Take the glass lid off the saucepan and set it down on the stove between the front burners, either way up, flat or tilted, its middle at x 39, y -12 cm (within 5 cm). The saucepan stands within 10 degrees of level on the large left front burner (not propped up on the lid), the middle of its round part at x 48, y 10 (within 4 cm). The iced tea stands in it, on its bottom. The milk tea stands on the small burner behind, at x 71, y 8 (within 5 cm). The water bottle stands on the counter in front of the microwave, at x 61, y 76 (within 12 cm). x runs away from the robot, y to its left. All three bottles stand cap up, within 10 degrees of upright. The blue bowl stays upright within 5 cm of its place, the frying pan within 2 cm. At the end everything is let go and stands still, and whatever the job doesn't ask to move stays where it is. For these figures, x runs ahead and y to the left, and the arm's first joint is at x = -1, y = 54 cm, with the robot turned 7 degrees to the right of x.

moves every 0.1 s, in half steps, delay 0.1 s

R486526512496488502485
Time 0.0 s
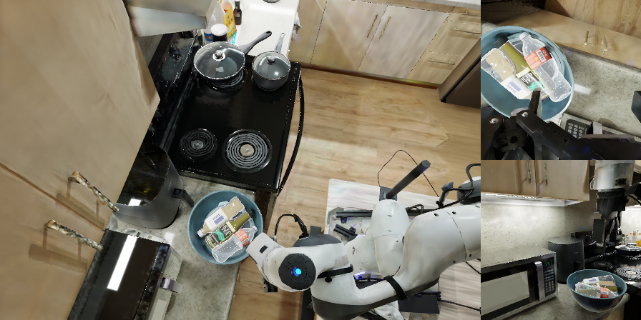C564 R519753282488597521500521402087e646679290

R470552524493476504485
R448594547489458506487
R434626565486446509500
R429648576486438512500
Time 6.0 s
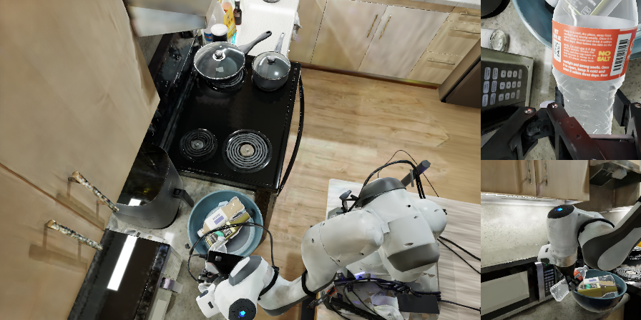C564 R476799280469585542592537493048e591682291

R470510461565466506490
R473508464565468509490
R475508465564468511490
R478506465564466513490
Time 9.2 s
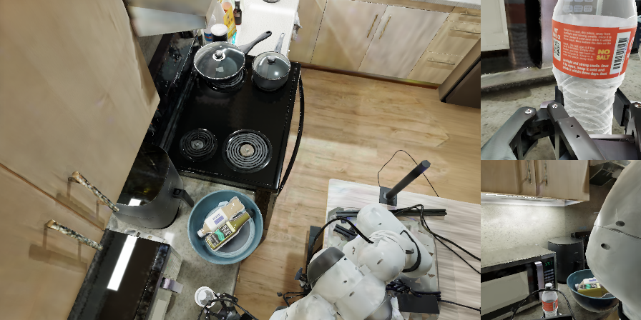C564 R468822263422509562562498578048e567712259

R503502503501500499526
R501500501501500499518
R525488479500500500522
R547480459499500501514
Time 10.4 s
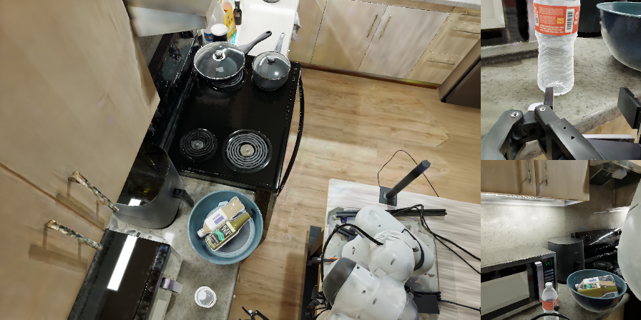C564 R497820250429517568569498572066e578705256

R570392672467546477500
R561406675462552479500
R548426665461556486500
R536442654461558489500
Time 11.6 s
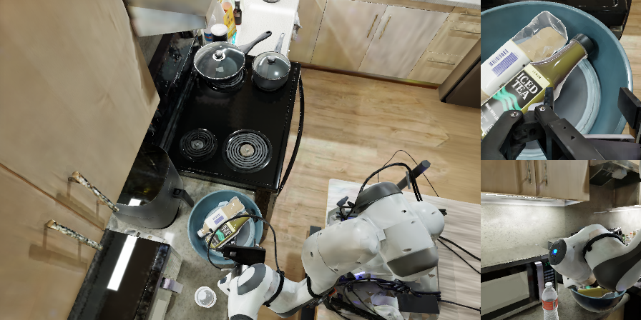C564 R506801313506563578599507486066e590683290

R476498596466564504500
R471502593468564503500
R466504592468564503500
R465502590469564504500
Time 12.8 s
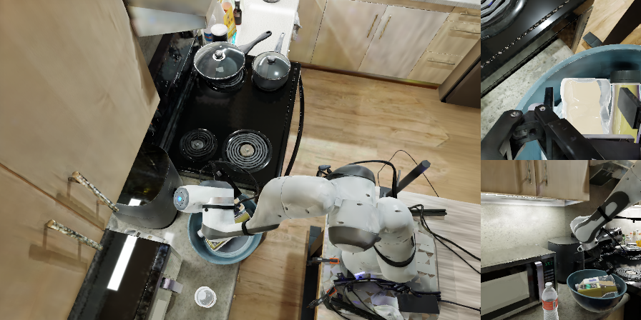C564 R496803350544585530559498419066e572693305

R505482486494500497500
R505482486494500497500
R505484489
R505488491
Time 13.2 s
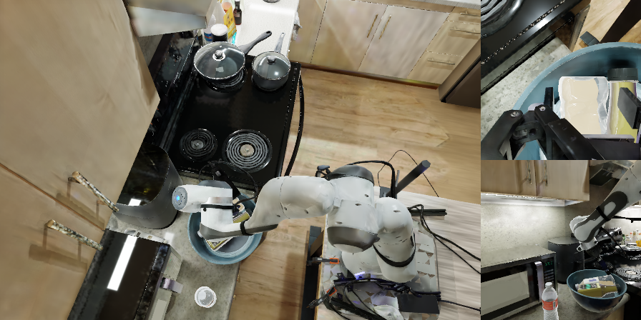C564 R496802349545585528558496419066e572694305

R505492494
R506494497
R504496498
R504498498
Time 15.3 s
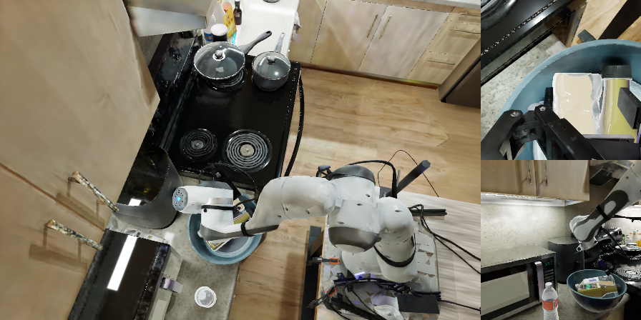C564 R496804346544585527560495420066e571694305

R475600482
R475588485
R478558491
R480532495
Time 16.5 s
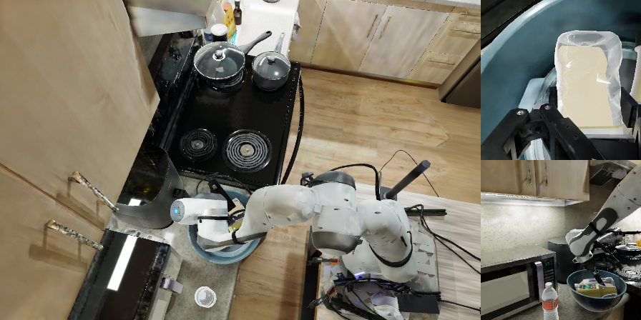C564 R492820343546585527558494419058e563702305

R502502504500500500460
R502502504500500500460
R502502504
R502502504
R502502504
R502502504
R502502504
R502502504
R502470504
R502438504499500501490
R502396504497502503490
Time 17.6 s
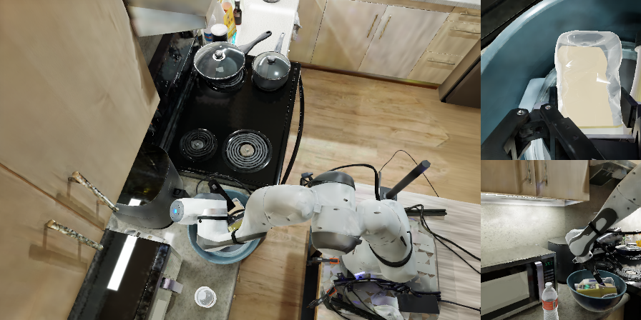C564 R492820343546585527558494419058e563702305

R503358500
R507334501489502506490
R511328500482504511490
R509366511465508520490
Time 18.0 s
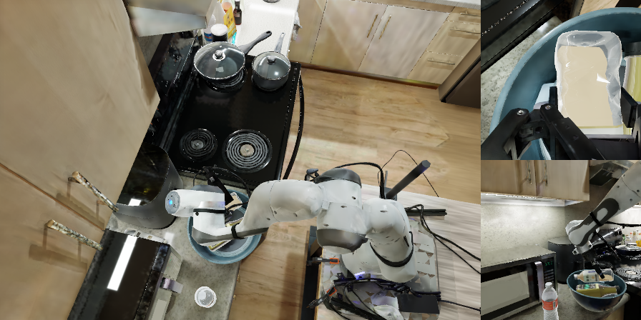C564 R489806345544586525556495417058e567698306

R508406524454514528490
R506444538446518534490
R500468544445518539490
R492480547443518543490
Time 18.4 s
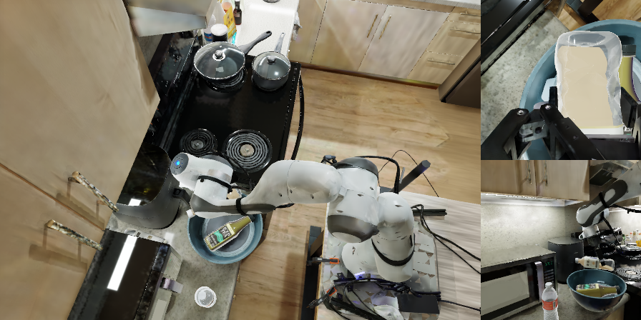C564 R488793350533594501548484414058e574693311

R487484543446518546490
R479484549451518550490
R471486555454518553490
R460488569460518558490
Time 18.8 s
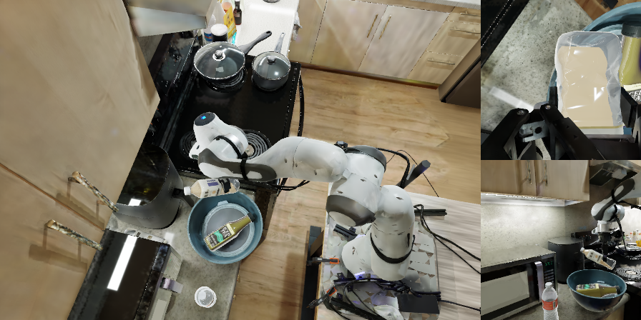C564 R485792361509596472542471414058e577693321

R450492582467518562490
R438496598474518566490
R429496609480518569490
R419496619490518570490
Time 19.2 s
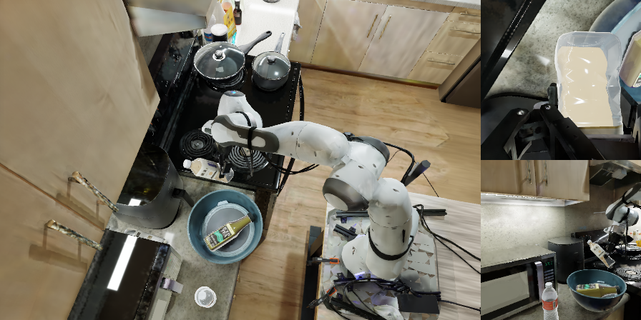C564 R479793376476587456540468414058e579695330

R410496629497518571490
R404494635504518572490
R400494639507518572490
R400494642508520570490
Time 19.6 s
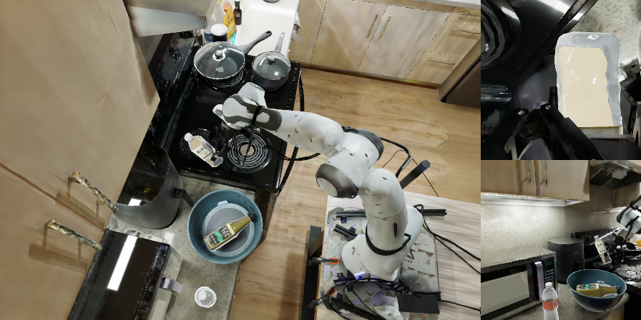C564 R468795398443571459538479410058e579703341

R399494646508520570490
R409508626508516562490
R419522607509514552490
R437538564508508535490
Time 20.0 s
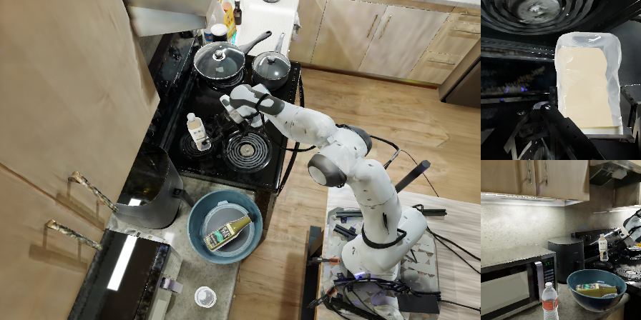C564 R458798419419550469531491405058e577717353

R452546531506502522490
R462536506506498514490
R467520497507498510490
R473508494506498508490
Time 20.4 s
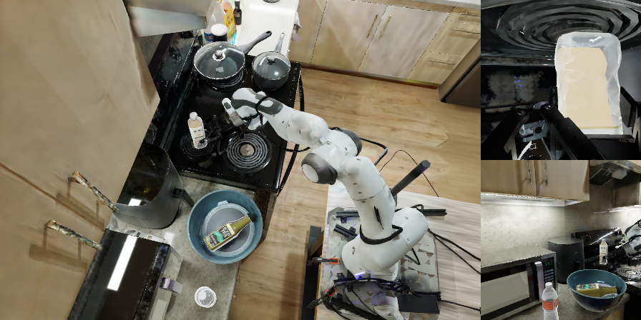C564 R454809426414542472529495404058e576729360

R479508494506498505490
R483506492507498504490
R485506489506498503490
R488504489506498503490
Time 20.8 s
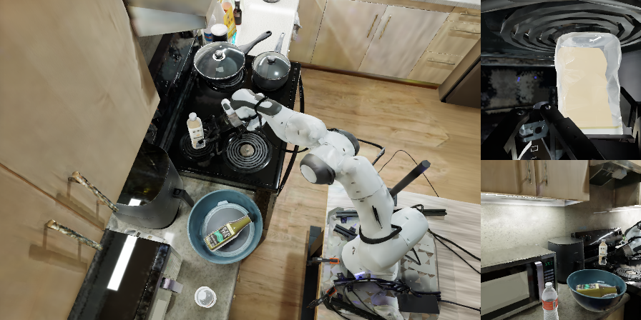C564 R452810427413540472529496404058e575732361

R488504489
R490504488
R490504488
R490504488
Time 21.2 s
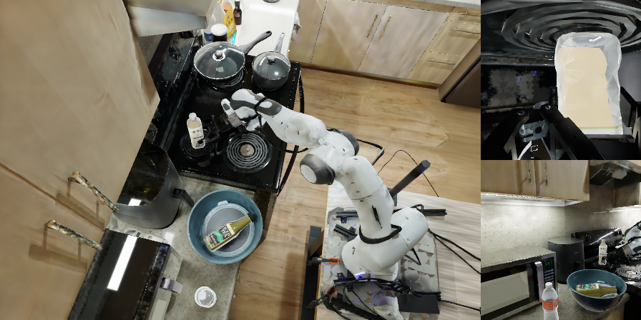C564 R452810427413540472529497404058e575732361

R494504489
R495504490
R498504493
R500504494
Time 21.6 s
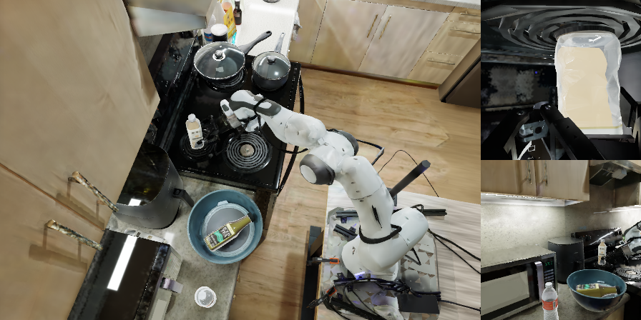C564 R451810426412539472530499404058e575732360

R500502494
R501502496
R501502496
R503502497
R503502497
R504502498
R504502498
R504502498499500499526
R504502498499500499526
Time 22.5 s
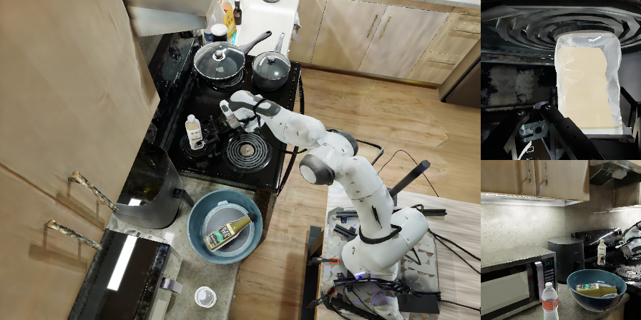C564 R450810425412539472530499405058e575732360

R504502498499500499526
R501494501500500500518
R529470516501500501513
R559454528
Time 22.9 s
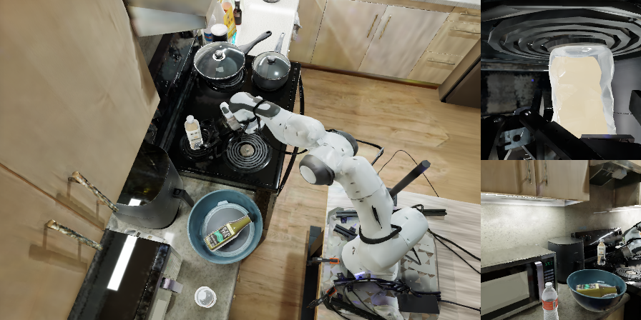C564 R451812424413540472530498405084e575732360

R598438542500504500500
R628426548499504499500
R641422566494516495484
R643424581491526489484
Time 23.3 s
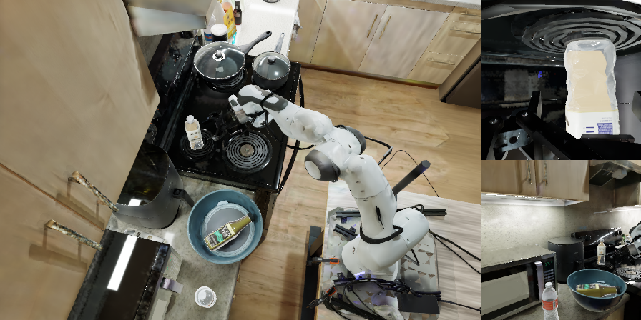C564 R463807433412542476525498403086e580726361

R633432597485540481487
R618438611481552474500
R609446621479560472500
R605450622482564472500
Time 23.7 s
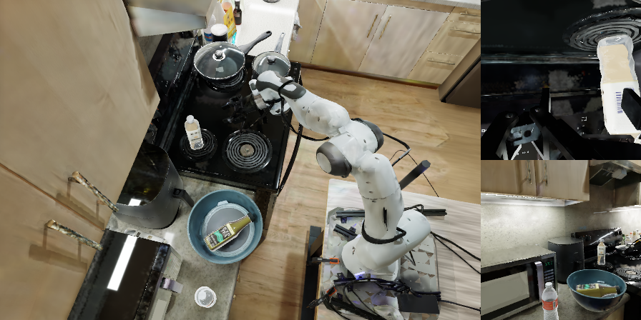C564 R483798452413549493503491400072e587716360

R606456624485566475500
R610460625489568479500
R612460624494570483500
R615462623498570487500
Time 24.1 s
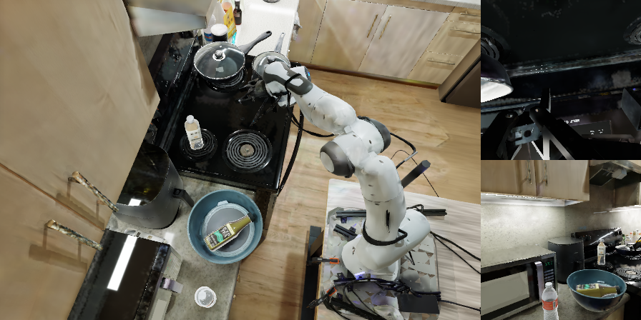C564 R500792474422559520467487407072e589712358

R616462622501570490500
R615462623504570490500
R615460626507572493500
R612458632511572494500
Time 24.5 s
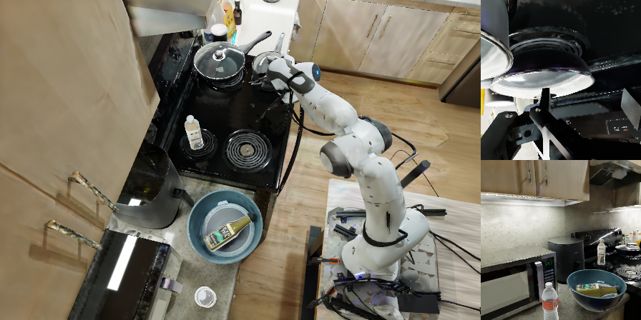C564 R521787493439563548433492426072e588711357

R604462632514568497500
R595470633514566497500
R570482612513552498500
R546488592513540498500
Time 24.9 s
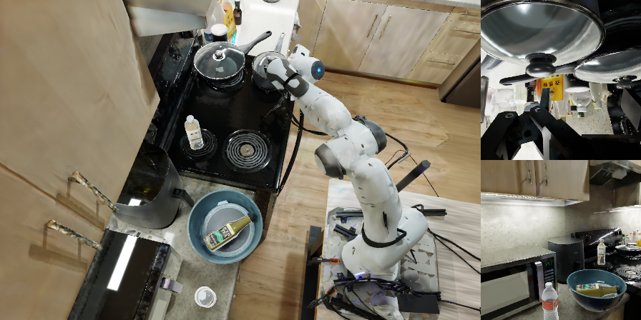C564 R541780511463561570411498454072e585715358

R513496562510522501500
R493500540507512501500
R484502526504504501500
R484500518
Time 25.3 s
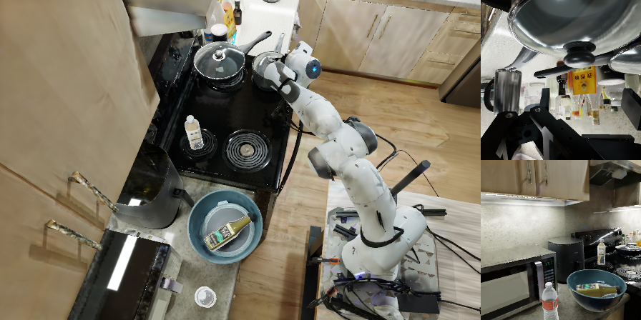C564 R546779518473559577406500467072e582722361

R485500516
R486500515
R489502512
R493504510
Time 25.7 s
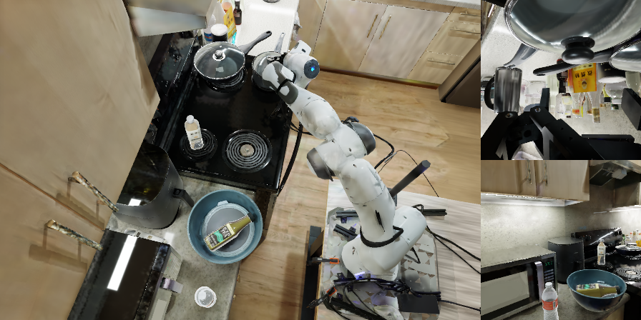C564 R545779519473558577406500467072e581724361

R499504507
R502502504
hold
hold
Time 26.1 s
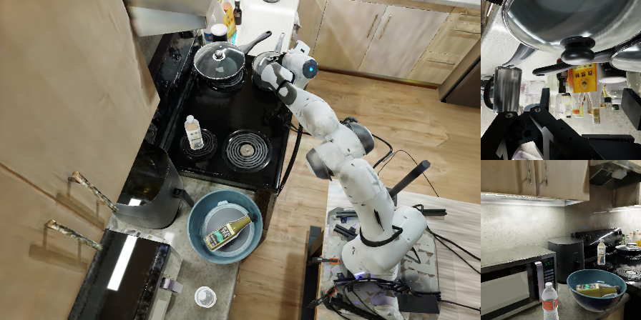C564 R545779521473558577406501467072e581726362

R498498496
R498500496
R498500496
R498500496
R498500496
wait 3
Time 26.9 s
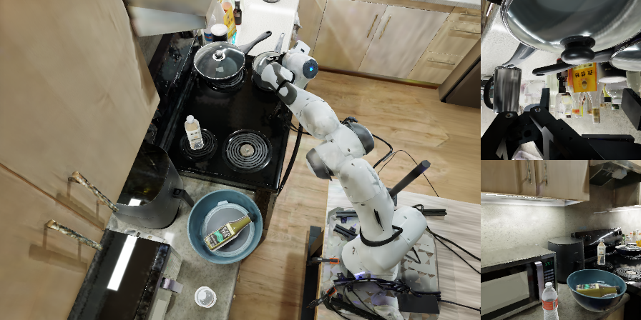C564 R544779521473557577406500467072e582726362

hold
hold
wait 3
R501502496
R501504496
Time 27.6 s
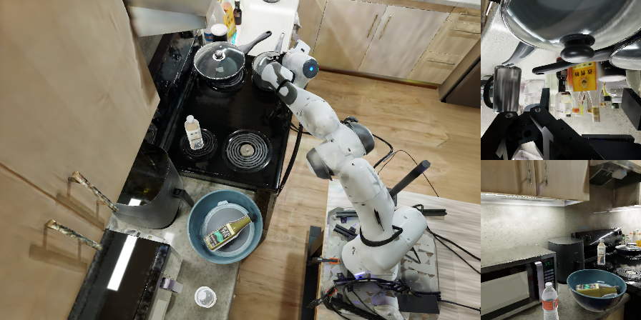C564 R544779521473557577406500467072e582726362

R503504497
R503502497
hold
hold
hold
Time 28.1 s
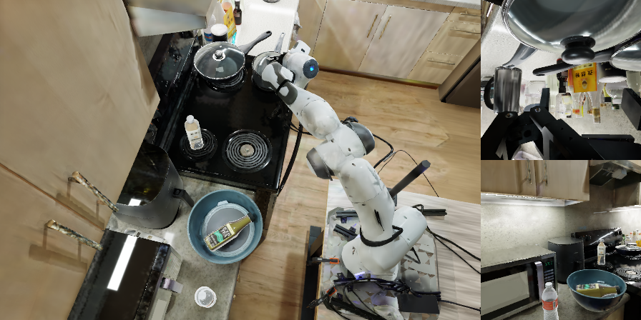C564 R545779520473558577406500467072e582725362

hold
hold
hold
R492528517
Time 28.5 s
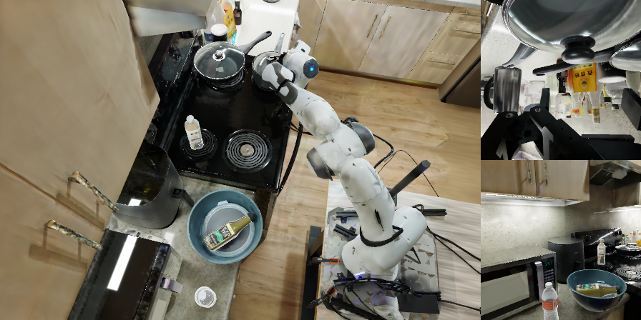C564 R545779520473558577406500467072e582725362

R488552536
R486568550
R482576566
R480574569504504501500
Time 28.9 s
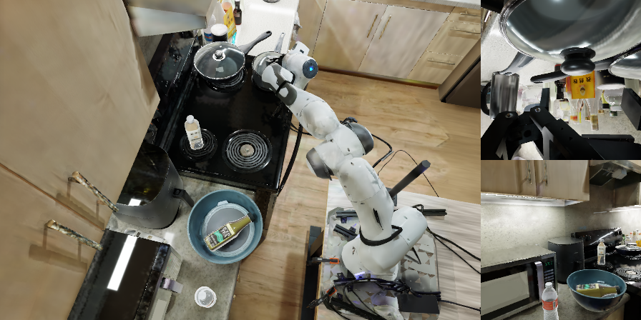C564 R544784522473560575406500466072e582730364

R474568569506504503500
R473546552506502503500
R472528536507500504500
R471512522507500504500
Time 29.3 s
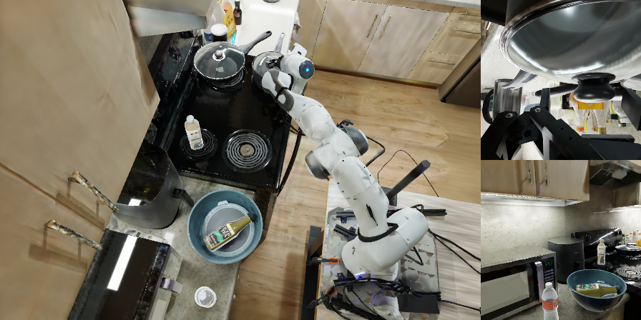C564 R545793529474560576406501467072e584743370

R472502515506500503500
R476500511
R481502509
R482506508503500503460
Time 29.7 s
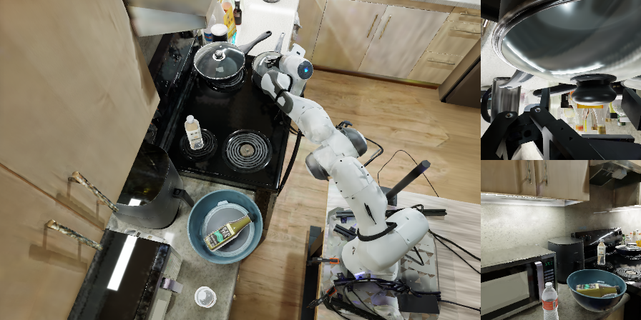C564 R544794530474559576406501467072e585748371

R480502506503500503460
R482494505503498503460
R487488505503498503460
R496490502501498501460
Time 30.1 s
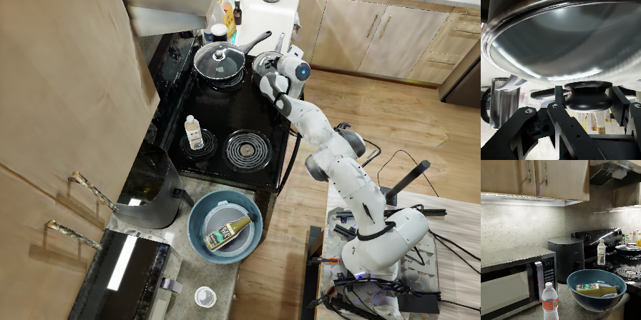C564 R541795531474558577405500467044e586752372

R501494501500500500460
R500494500500500500460
R501494499500500500460
R501494499
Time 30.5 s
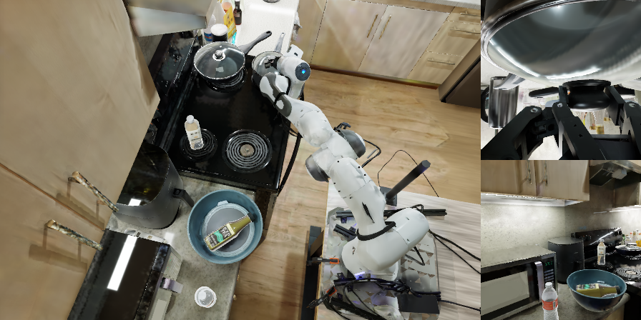C564 R541795531473558577406500467040e586752372

R501494499
R501494499
R501494499
R501494499
R501494499
R500494500
R500494500
R500494500
R500494500
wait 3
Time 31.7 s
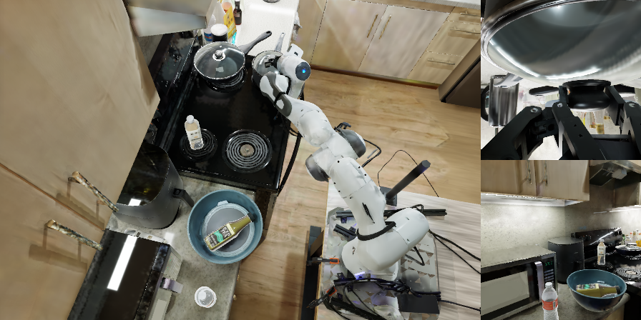C564 R541794531473557577406500467040e586752372

R501504499
R500504497
hold
hold
hold
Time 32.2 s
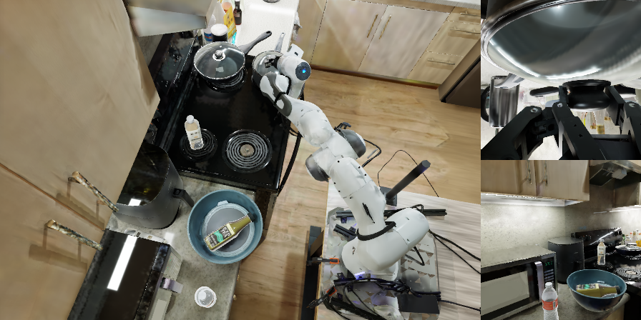C564 R541795531473558577406500467040e586752372

hold
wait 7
R500466497500502500490
R498434493500504500490
R486416454500518500490
